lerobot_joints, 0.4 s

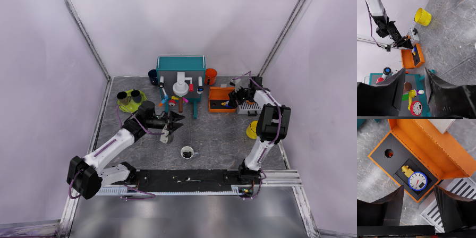R joints -10 111 81 -31 -34 -45, 456 -302 82, 50 50 -71, 70 -71 0, 61. L joints -33 64 46 -8 54 82, 219 22 247, 0 -97 -25, -50 22 -84, 36. Camera -171 29 951, 50 1 -87, 0 -100 -1
{"right_j1.pos": -10.4, "right_j2.pos": 111.2, "right_j3.pos": 81.4, "right_j4.pos": -30.7, "right_j5.pos": -34.3, "right_j6.pos": -44.9, "right_grip.pos": 73, "left_j1.pos": -33.2, "left_j2.pos": 64.4, "left_j3.pos": 46.5, "left_j4.pos": -7.6, "left_j5.pos": 53.5, "left_j6.pos": 81.5, "left_grip.pos": 43}

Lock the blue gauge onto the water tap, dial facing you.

{"right_j1.pos": -9.7, "right_j2.pos": 113.7, "right_j3.pos": 79.0, "right_j4.pos": -25.8, "right_j5.pos": -33.8, "right_j6.pos": -43.8, "right_grip.pos": 74, "left_j1.pos": -33.2, "left_j2.pos": 64.4, "left_j3.pos": 46.5, "left_j4.pos": -7.6, "left_j5.pos": 53.5, "left_j6.pos": 81.5, "left_grip.pos": 44}
